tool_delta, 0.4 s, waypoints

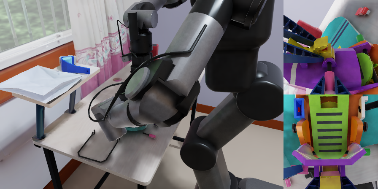R 16 465 885, 6 100 -6, 61 1 79, 20. L -14 489 844, 35 20 92, 45 82 -35, 11. Camera 601, 0 50 87, 100 0 0

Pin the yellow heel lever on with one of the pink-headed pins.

R500500500500500500497 L504500509500500500489
